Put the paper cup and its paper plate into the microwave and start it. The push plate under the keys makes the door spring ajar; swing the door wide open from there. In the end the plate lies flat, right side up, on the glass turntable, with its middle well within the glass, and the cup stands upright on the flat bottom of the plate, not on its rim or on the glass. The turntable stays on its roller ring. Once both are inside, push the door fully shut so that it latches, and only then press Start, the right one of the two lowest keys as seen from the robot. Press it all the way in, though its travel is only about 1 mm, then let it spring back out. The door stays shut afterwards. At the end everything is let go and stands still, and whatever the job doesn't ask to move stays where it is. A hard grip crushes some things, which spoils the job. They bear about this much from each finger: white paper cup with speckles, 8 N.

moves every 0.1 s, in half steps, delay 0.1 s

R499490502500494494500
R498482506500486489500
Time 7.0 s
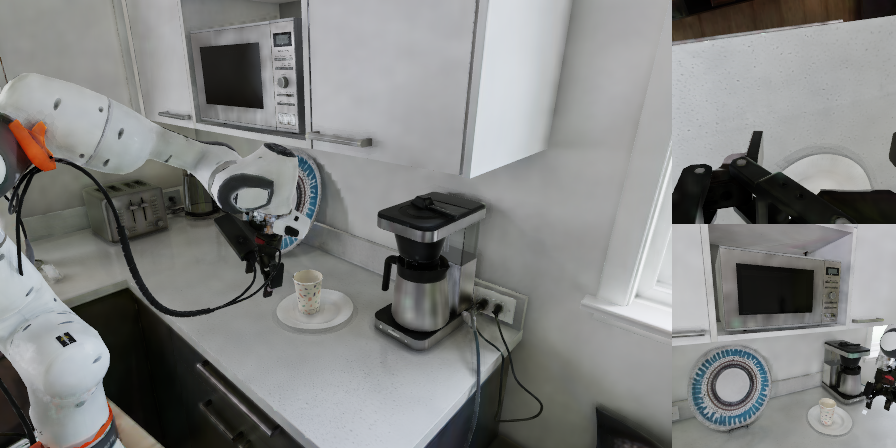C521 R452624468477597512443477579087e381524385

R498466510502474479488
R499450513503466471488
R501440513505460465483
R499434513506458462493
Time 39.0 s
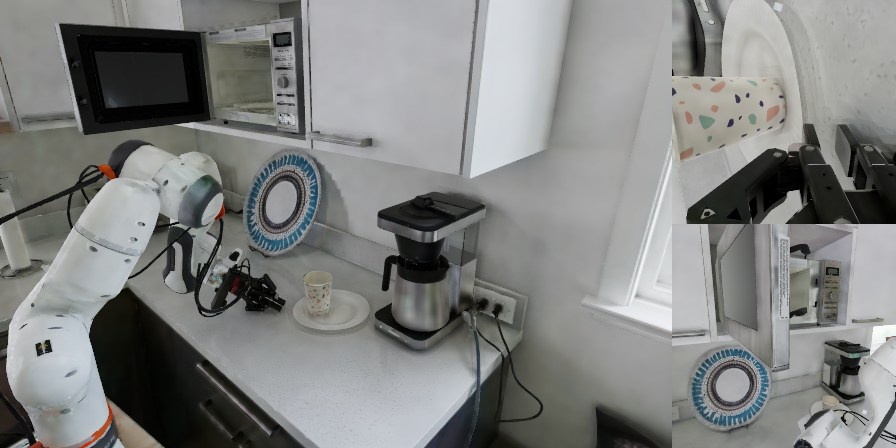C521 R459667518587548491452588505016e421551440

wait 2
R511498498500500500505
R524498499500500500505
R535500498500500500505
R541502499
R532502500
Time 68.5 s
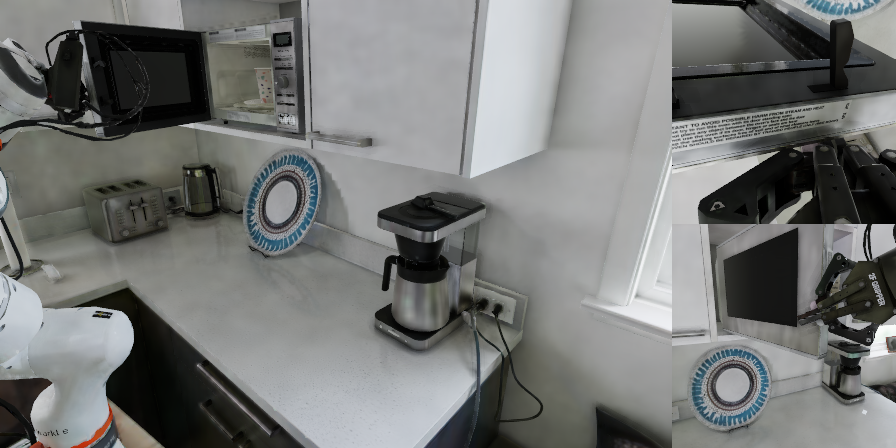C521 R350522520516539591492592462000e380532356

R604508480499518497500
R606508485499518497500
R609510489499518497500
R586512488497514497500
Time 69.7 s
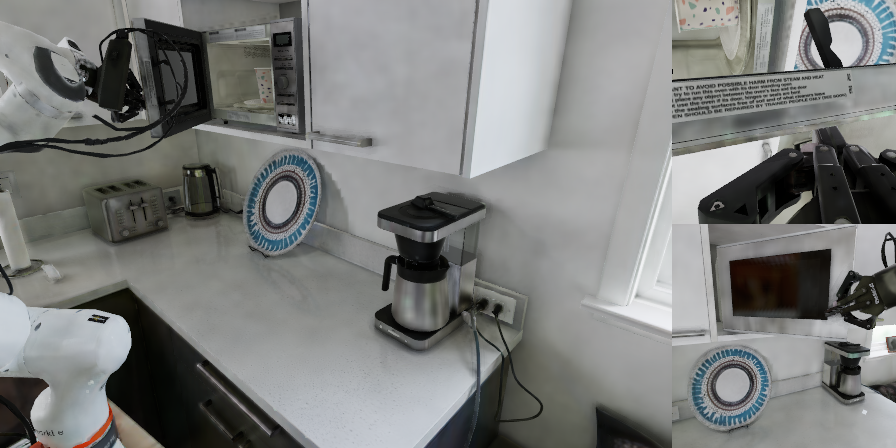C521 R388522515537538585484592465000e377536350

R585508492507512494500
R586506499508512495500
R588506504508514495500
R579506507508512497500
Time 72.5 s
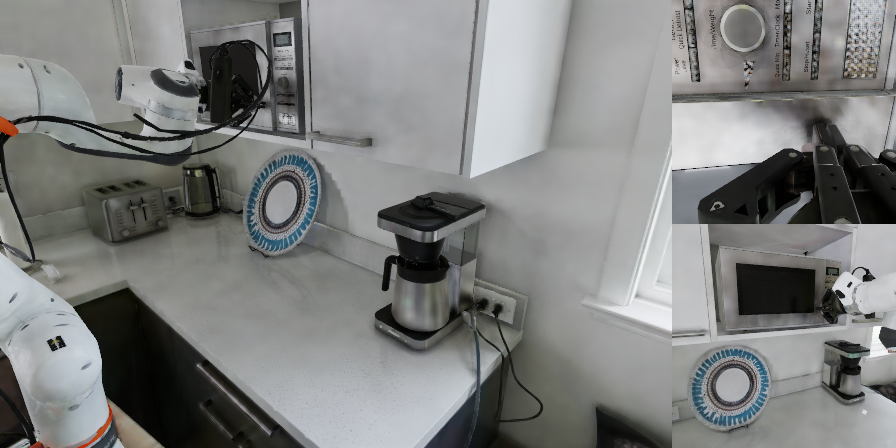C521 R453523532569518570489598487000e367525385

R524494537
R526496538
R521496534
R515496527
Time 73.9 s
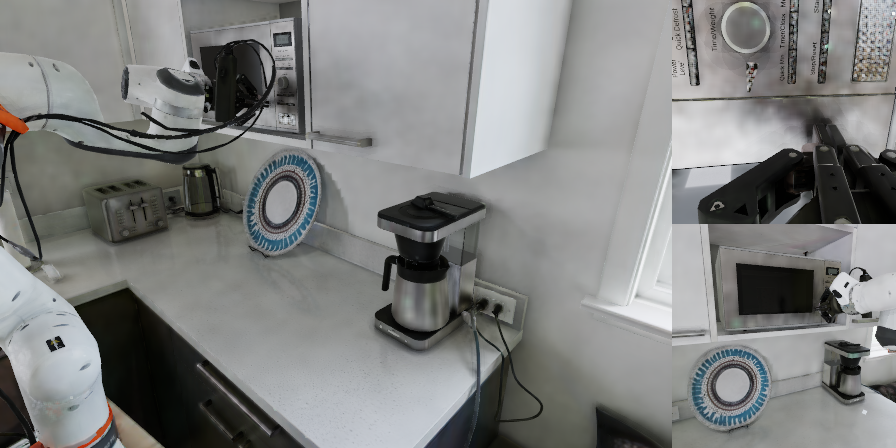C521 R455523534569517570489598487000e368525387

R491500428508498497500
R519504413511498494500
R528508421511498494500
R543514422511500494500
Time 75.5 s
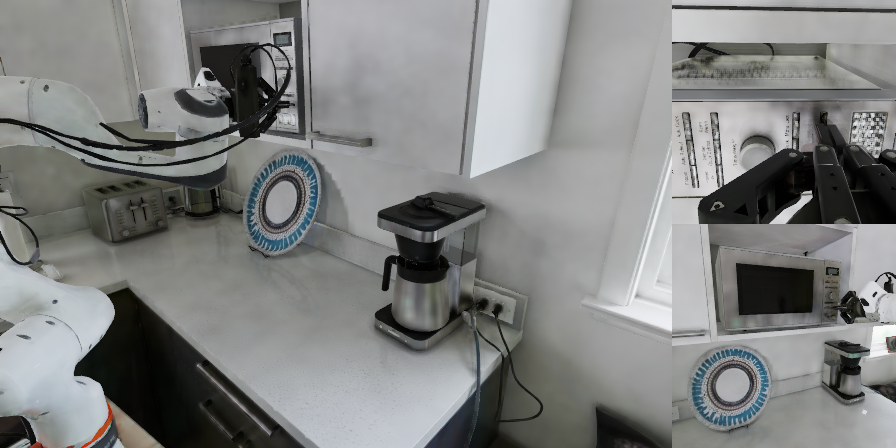C521 R471521517569502572498600499000e350531408

R513510509
R517506511
R516504508e513496505
R519500512e515494506
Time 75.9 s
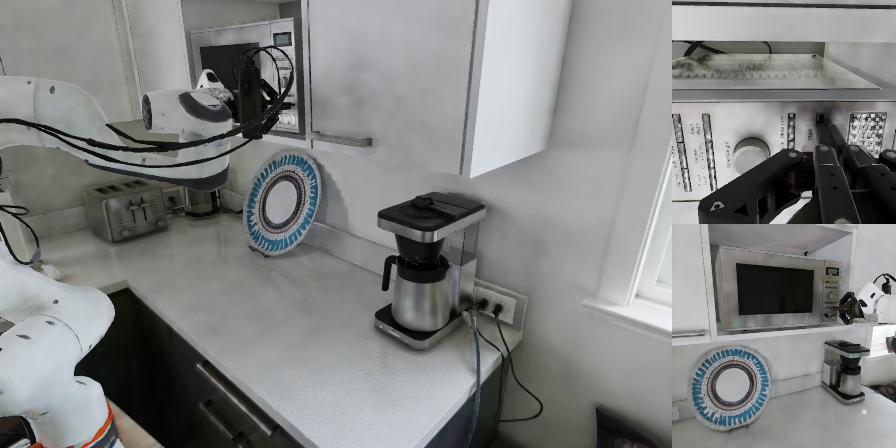C521 R472522518568502573498600498000e351531408

R520502514
R518506514
R517506513
R517506513
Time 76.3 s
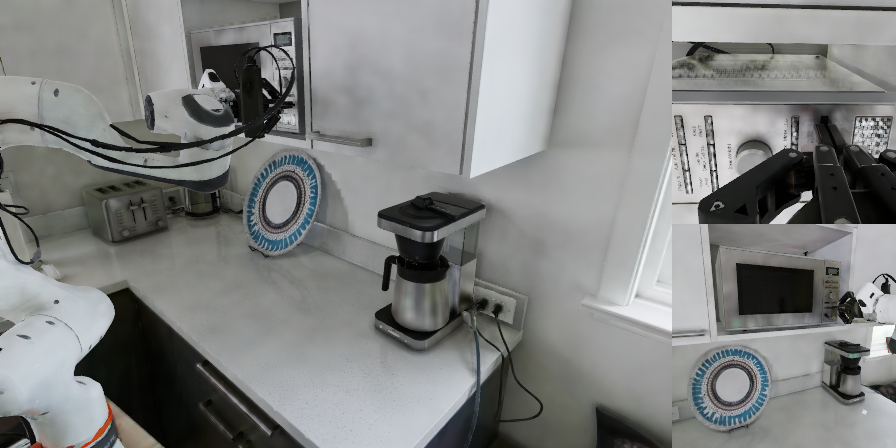C521 R472522519568502573499600499000e352531408

R517506513
R517506513
R517506513
R517506513
R517506513
R517506513
R503506499
R491506486
R474506468
R461506451
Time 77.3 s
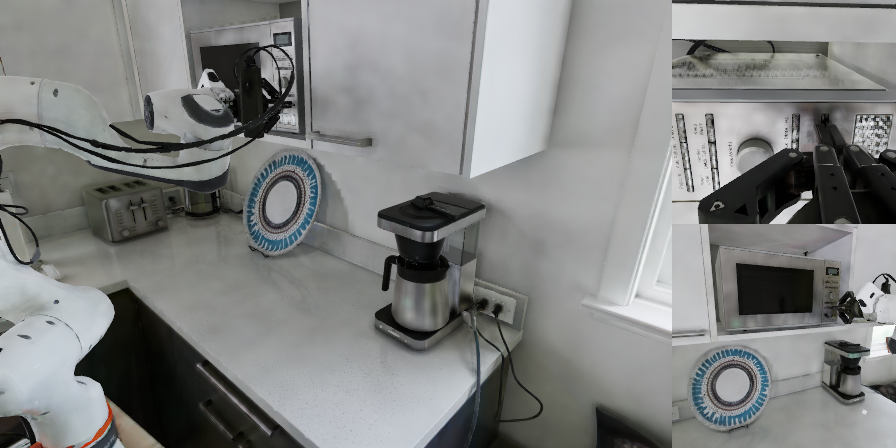C521 R472522519568501573499600499000e352530407

R448506430497504501539e450512412
R440506421497506501539e447516394
R446506430497506501536
R451508434497506501540
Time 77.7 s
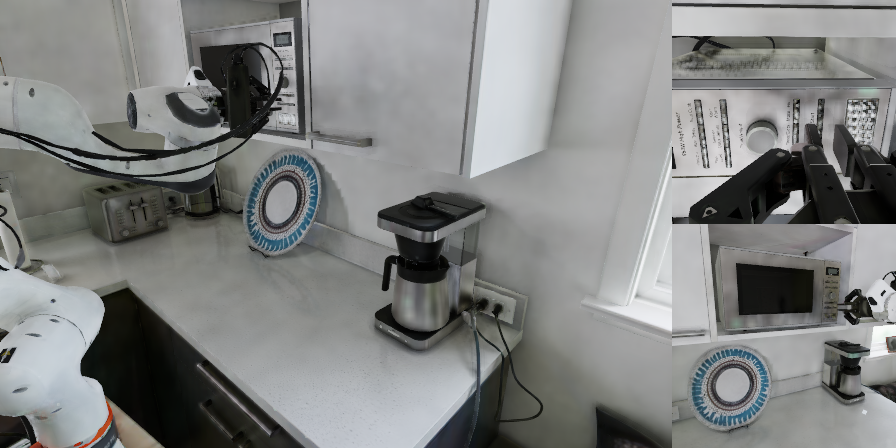C521 R465521512567502574498600499018e349531396

R457512440496506500540
R461512444496506500539
R466510450497506501530
R472510455499504502520
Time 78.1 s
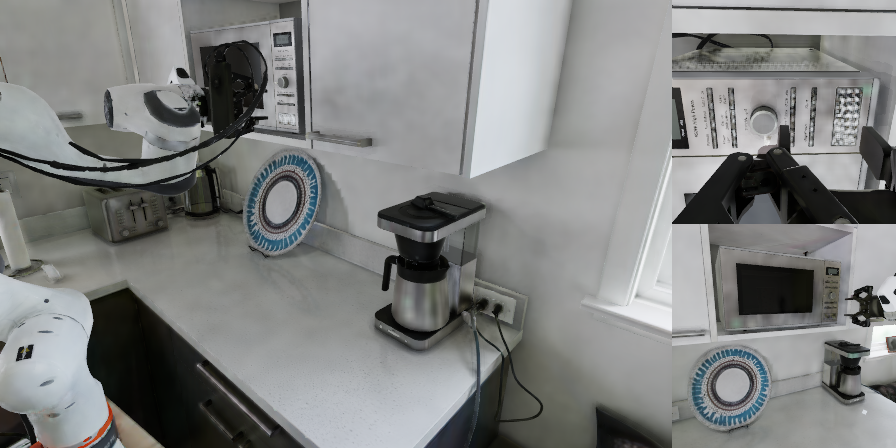C521 R459520506568504574497600497056e346532384

R479510464500504500510
R484510468500504500516
R486510471498504499515
R484510470497504501513
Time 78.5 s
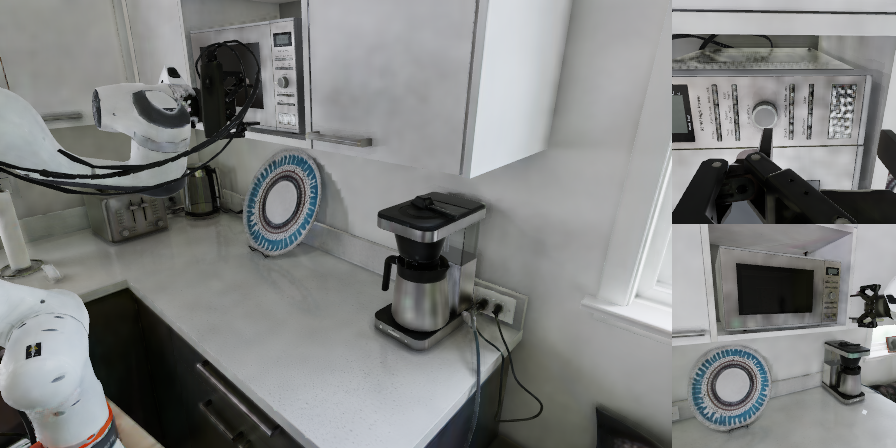C521 R456520503568504573497600497079e346533377

R482508469
R480508469
R485508473
R490510477
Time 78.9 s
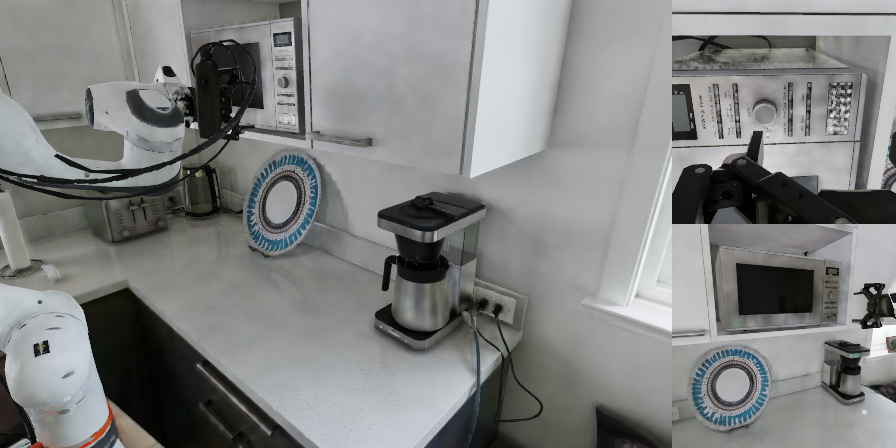C521 R455520501568505573496600497087e347534373

R493510480
R496512483
R495510485
R497510486
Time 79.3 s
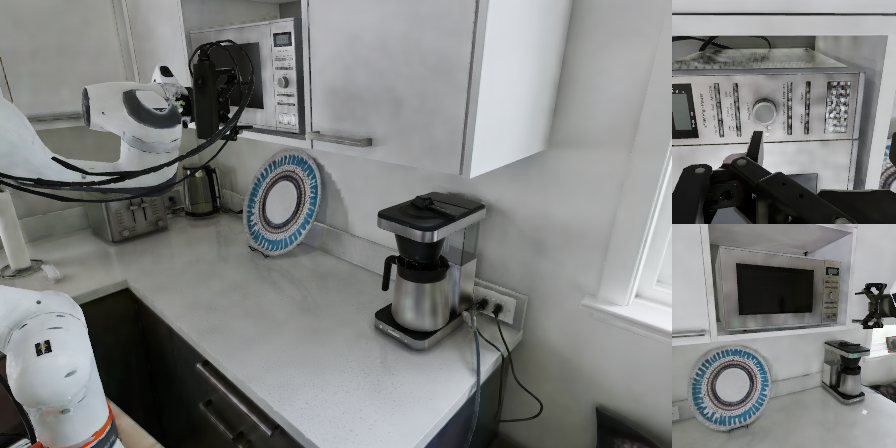C521 R454520500568505573496600497087e346535371

R497508486
R498504489
R499502491
R501500496
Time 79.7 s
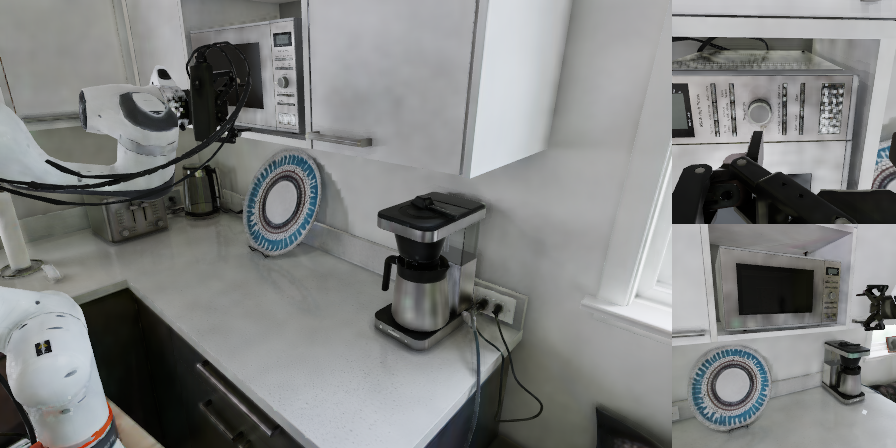C521 R453521498569505573496600496087e345536370

hold
R504498501
R504498501
R503498503
R503498503
R503498503
R500498504
R500498504
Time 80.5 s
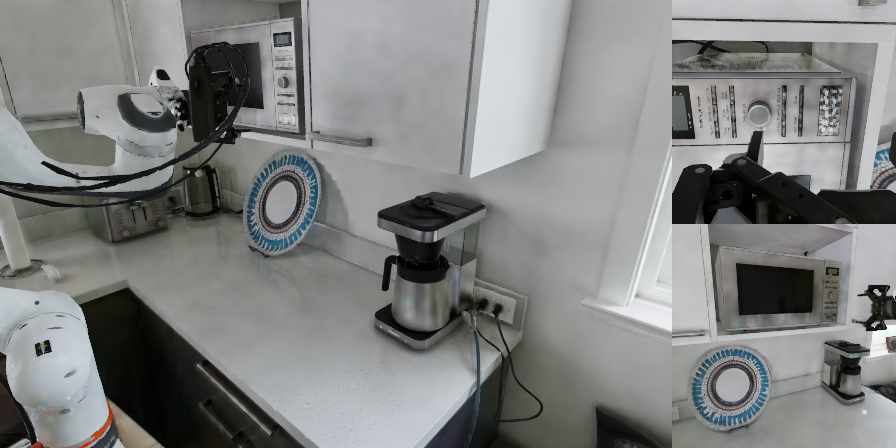C521 R453522498569505572497600496087e344536370

R500498504
R500498504
R500500504
R500500504
R500500504
R499498504
R499498504
R499496504
R499498504
hold
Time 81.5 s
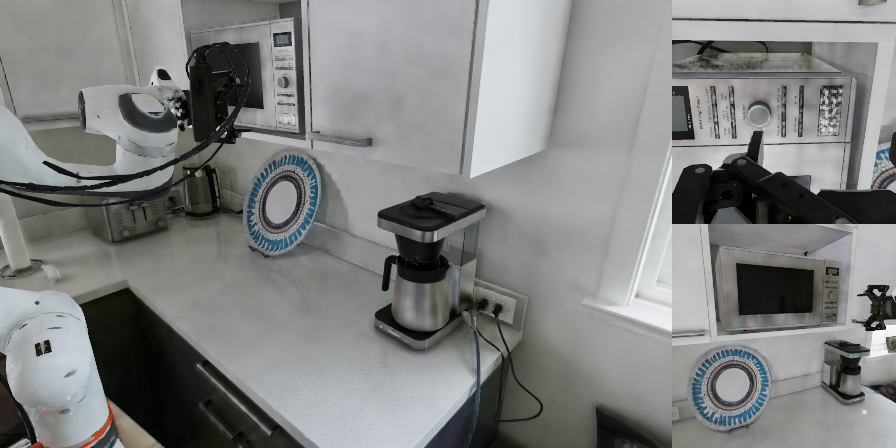C521 R453522498569505572496600496087e345536370

hold
hold
hold
hold
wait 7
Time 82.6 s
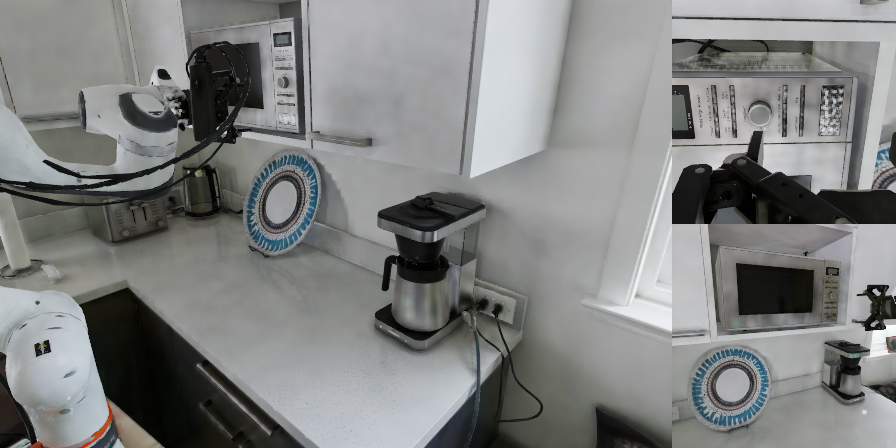C521 R454521498569505572497600496087e345536370

hold
hold
hold
hold
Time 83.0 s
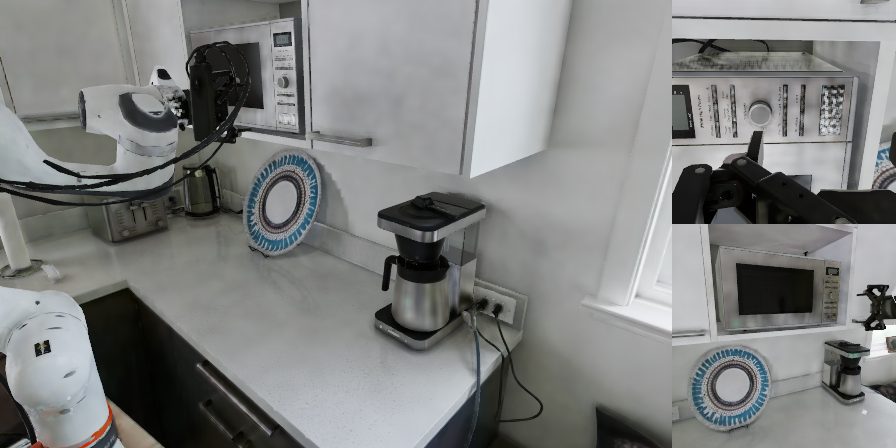C521 R453521498569505572497600496087e345536370

done
